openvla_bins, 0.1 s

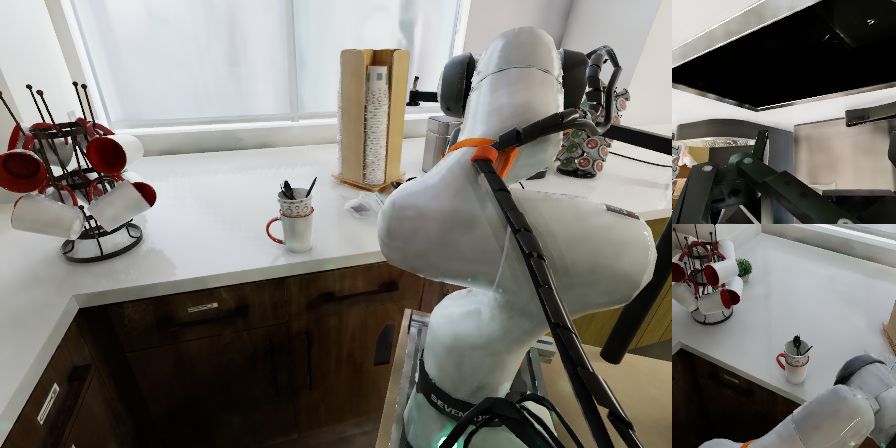R 482 -147 1171, 31 11 94, -93 -18 32, 87. Camera 802, 0 -88 -48

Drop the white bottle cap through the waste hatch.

126 130 122 126 128 129 255
